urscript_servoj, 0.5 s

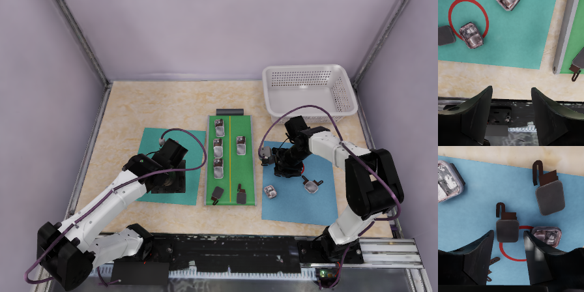R joints 18 96 58 -43 -18 -74, 285 -192 26, 2 35 -94, 100 3 3, 45. L joints -34 62 51 -61 -13 -34, 175 206 122, 37 0 -93, 1 -100 1, 55. Camera -157 25 954, 51 3 -86, 1 -100 -3
servoj([0.3066, 1.6833, 1.0168, -0.7560, -0.3223, -1.2843]) # right
rq_move(123) # right
servoj([-0.5990, 1.0820, 0.8960, -1.0560, -0.2186, -0.5859]) # left
rq_move(94) # left

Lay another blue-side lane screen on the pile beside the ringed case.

servoj([0.3088, 1.7086, 1.0166, -0.7537, -0.3225, -1.2843]) # right
rq_move(126) # right
rq_move(95) # left
